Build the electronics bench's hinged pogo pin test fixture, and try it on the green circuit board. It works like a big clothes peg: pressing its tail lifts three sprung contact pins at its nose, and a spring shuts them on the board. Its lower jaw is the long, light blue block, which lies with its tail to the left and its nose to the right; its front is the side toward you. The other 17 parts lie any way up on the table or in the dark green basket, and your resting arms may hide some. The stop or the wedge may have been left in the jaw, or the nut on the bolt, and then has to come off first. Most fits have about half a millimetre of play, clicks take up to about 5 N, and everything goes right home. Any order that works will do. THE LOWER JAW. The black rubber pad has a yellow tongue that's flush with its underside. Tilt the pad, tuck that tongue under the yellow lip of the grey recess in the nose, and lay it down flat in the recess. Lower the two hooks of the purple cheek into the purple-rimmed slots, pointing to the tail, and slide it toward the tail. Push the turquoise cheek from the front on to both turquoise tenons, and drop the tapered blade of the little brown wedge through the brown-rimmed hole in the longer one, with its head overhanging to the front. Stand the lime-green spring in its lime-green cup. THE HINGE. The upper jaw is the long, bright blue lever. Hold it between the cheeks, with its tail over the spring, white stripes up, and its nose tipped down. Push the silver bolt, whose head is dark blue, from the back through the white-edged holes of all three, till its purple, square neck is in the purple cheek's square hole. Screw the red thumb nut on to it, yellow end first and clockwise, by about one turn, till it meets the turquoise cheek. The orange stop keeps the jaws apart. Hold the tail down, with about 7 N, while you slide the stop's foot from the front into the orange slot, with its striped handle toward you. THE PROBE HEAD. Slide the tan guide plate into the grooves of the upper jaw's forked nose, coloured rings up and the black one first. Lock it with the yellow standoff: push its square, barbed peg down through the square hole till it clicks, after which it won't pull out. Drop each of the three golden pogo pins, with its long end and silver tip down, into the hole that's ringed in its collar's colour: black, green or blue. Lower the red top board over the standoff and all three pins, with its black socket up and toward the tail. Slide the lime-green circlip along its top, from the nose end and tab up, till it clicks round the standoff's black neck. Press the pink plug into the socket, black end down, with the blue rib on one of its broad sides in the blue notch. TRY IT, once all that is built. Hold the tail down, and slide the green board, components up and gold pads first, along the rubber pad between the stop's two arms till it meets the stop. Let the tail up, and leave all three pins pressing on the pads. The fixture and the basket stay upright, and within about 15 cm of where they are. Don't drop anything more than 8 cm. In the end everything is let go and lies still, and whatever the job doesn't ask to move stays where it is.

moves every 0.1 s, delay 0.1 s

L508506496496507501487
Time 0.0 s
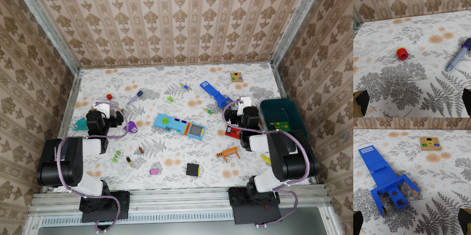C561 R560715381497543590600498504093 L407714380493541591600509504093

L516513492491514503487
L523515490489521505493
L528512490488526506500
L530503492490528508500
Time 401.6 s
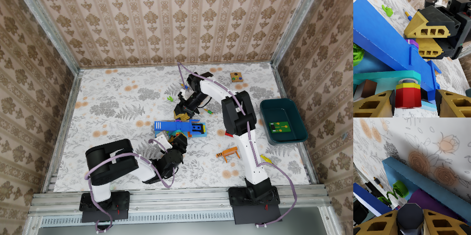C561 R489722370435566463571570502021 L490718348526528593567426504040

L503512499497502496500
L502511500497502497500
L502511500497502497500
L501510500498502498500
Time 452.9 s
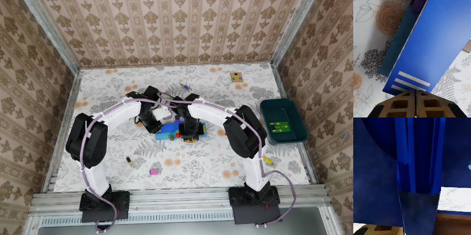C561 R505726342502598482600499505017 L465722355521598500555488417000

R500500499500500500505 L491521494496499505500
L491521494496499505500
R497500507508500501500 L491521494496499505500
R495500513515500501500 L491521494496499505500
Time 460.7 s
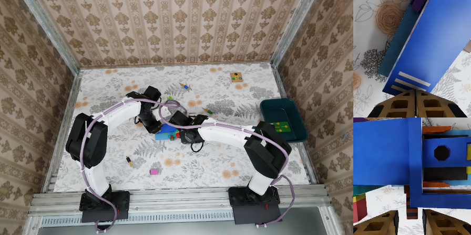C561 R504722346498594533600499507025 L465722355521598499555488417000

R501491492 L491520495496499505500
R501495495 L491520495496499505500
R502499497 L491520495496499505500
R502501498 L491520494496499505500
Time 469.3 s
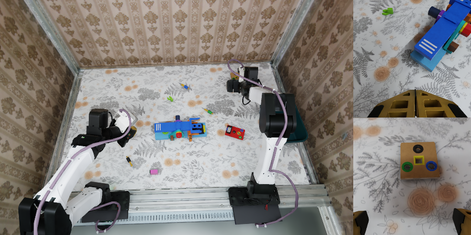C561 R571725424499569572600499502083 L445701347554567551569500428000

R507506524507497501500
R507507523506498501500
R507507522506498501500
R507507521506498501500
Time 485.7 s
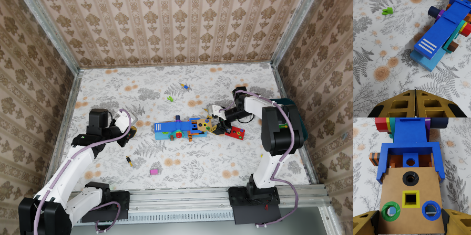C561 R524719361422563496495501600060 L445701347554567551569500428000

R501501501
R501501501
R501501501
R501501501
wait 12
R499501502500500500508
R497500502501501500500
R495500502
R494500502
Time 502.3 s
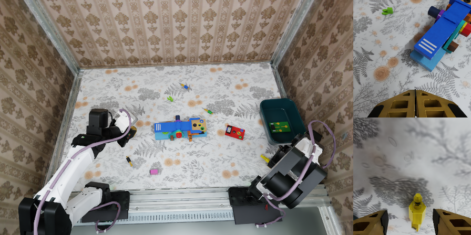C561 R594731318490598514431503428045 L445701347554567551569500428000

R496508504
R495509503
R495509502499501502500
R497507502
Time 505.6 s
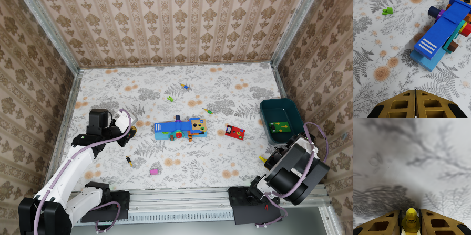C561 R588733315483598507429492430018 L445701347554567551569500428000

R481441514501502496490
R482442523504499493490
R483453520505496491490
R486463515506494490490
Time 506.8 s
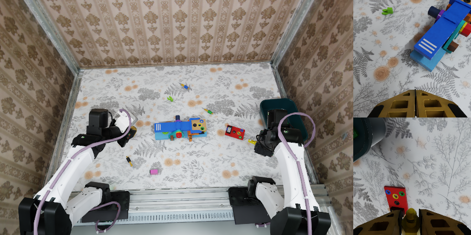C561 R573706329510594531466533412018 L445701347554567551569500428000

R494480516516486482490
R494480518516486483490
R493479518517486483490
R492479519517485483490
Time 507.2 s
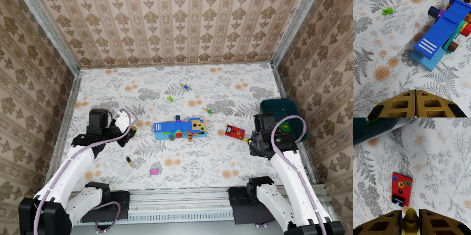C561 R568703332517588544488546412018 L445701347554567551569500428000

R490478519518484483490
R489477520518484483490
R488476520518483483490
R487475521519483483490
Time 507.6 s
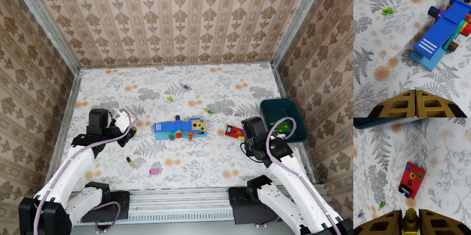C561 R563700335518579558512557419018 L445701347554567551569500428000

R486475520519483484490
R485475520519483484490
R484474520519482485490
R483473520520482485490
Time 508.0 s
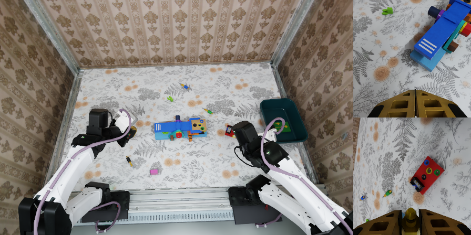C561 R557698338516569571536562431018 L445701347554567551569500428000

R482472520520481486490
R480471519520481486490
R479471519520481486490
R478470518520480486490
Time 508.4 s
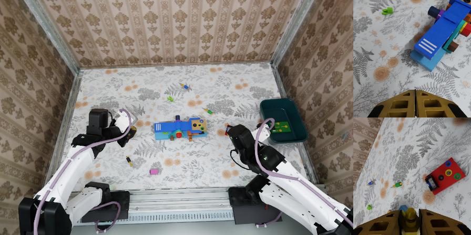C561 R551695342508558581558564449018 L445701347554567551569500428000

R478470517521480486490
R478468516521480487490
R477468515522479487490
R476467515522479487490
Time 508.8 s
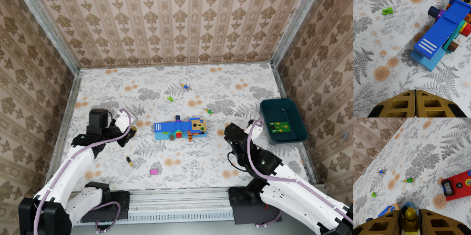C561 R545693345498546589577558472018 L445701347554567551569500428000

R474468513522477488490
R472467513522476488490
R472467512522476488490
R472466511523476488490
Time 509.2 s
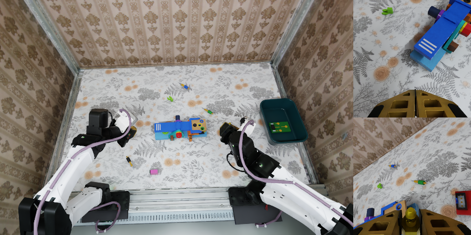C561 R539692347486538592587548494018 L445701347554567551569500428000

R474466511523476488490
R474466510524476488490
R474466509524476488490
R474467509524476488490
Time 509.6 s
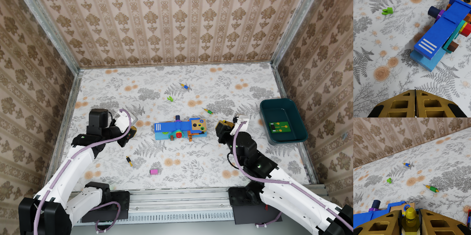C561 R534690349472528592592535517018 L445701347554567551569500428000

R476470508524477487490
R478471508524478488490
R481472507523480489490
R484472507521482489490
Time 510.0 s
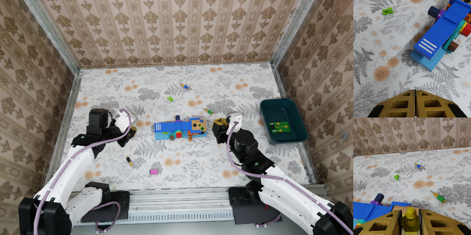C561 R530692352459524588591519537018 L445701347554567551569500428000

R488469508521485491490
R490468508521488493490
R492459511524493497490
R492453513526496500490
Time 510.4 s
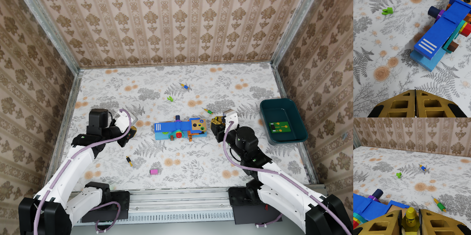C561 R528692354453522585588507547018 L445701347554567551569500428000

R485458516524497502490
R478465517521497504490
R473478516517496504490
R470484514514496504490
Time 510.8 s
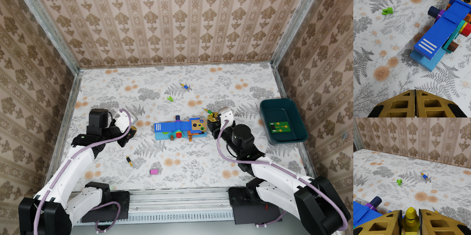C561 R522694358450520585586502550018 L445701347554567551569500428000

R479474511515498506490
R483474510515499506490
R486475511515499506490
R488483510513499505490
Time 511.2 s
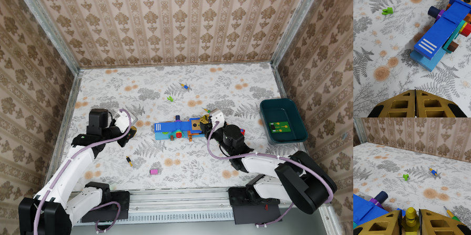C561 R516700360448520583585501552018 L445701347554567551569500428000

R491486508512499505490
R494483506512499505490
R496483504511499504490
R496484503510499504490
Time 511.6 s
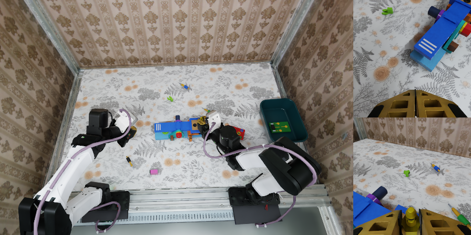C561 R515706361448522583585501553018 L445701347554567551569500428000

R496481503510499504490
R496482503510499504490
R497483503509499503490
R497484503509499503490
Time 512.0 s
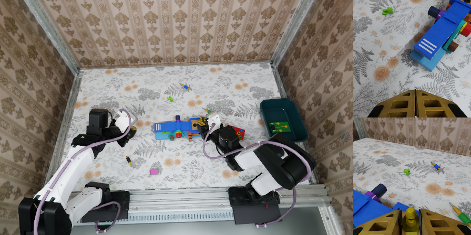C561 R515707361448521583585501553018 L445701347554567551569500428000

R497487502508499502490
R497489501507499502490
R498492501506499501490
R498491501506499501490
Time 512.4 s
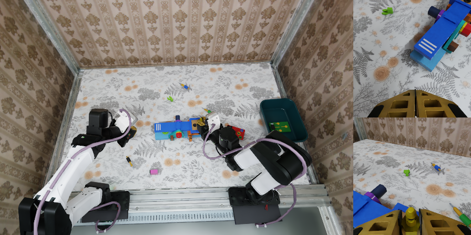C561 R515707361448520583585501553018 L445701347554567551569500428000

R498491501506499501490
R498490500506499501490
R498489500506499501490
R498489500505499501490
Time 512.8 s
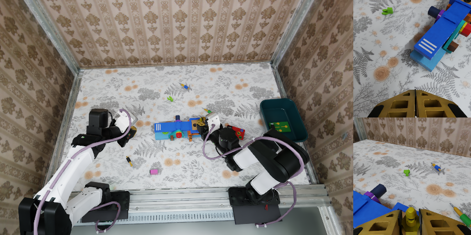C561 R515708361448519583585501553018 L445701347554567551569500428000

R498489500505499501490
R498489500505499501490
R498490501505500501490
R498491501504500501490
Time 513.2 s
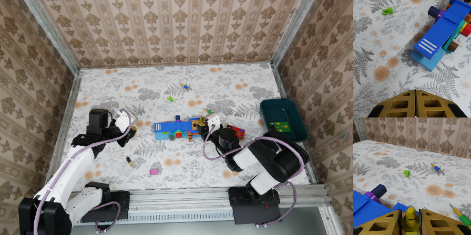C561 R515707361448518583585500553018 L445701347554567551569500428000

R499492502503500501490
R500495502
R500496502
R500497502
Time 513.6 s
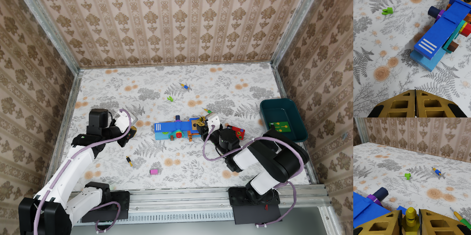C561 R514706361447516583584499554018 L445701347554567551569500428000

R500497502
R500498502
R500498502
R500498502
R500498502
R500498501
R500498501
R499498501
R499498501
R499498501
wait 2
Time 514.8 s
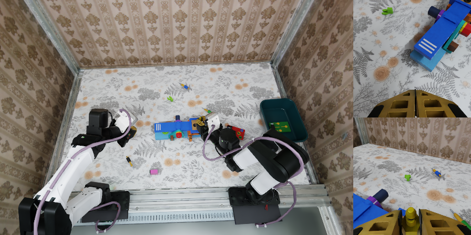C561 R514705361447515583584499554018 L445701347554567551569500428000

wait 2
R501501500
R503503501499501501490
R502503500
R502503500
R502502500
R502502501500500501490
R501504500
R501506500
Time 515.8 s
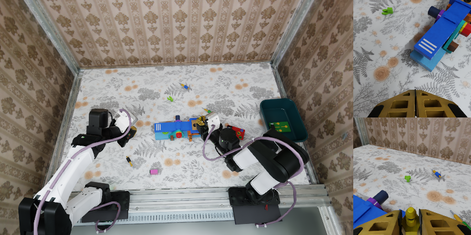C561 R514704361447514584584499554018 L445701347554567551569500428000

R502509500
R502509500
R502509499
R502510499498500500490
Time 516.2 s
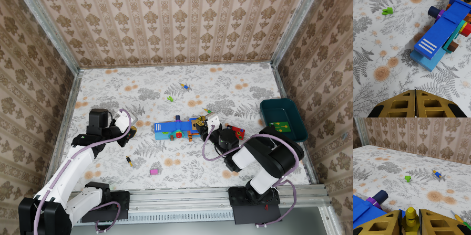C561 R514706362447514584584499554018 L445701347554567551569500428000

R503509498
R503507498
R503507498
R503508498
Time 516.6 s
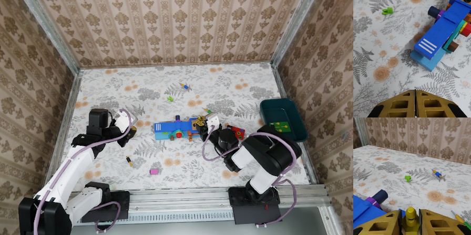C561 R514706362447513584584499554018 L445701347554567551569500428000

R503508498
R503508498
R503508498
R503507498
R502507497
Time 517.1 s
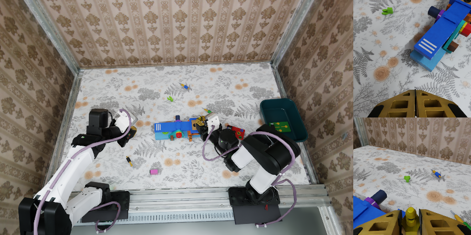C561 R514706362447513584585499553018 L445701347554567551569500428000

R502507497
R501507497
R501507498
R500507498497500499490
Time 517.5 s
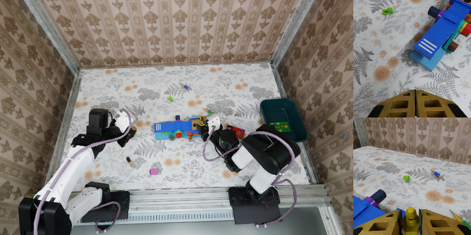C561 R514706362448513584585500553018 L445701347554567551569500428000

R500506499497500498490
R500506499497500498490
R500506499498500498490
R500506499
R500506499
R500506499
R500506499
R500506499
R500506499
R500506499
R500505499
R500504499
R501499499497499499490
R501494499495499499490
R501492499496499499490
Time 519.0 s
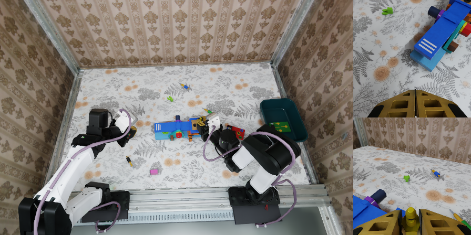C561 R515707361448516584585500553018 L445701347554567551569500428000

R500489500499499501490
R498486501503499503490
R498485501504499504490
R498485501504499504490
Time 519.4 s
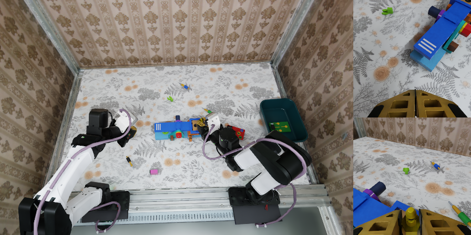C561 R515708361448521583585500553018 L445701347554567551569500428000

R498485501504499504490
R498485501504499504490
R498485501504499504490
R498485501504499504490
R498485501504499504490
R498485501504499504490
R498485501504499504490
R498485501504499504490
R498485501504499505490
R498485501504499504490
R498485501504499504490
R499490501503500503490
R500494501502500502490
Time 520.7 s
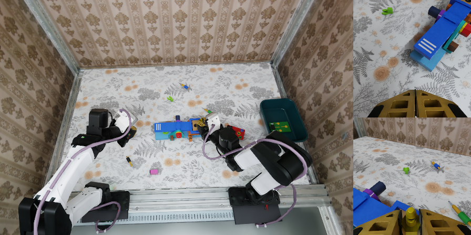C561 R515708361448521583585500553018 L445701347554567551569500428000

R501496501501501501490
R500494500
R500493500502501502490
R500492500502501502490
R500490500503501503490
R500489500503501503490
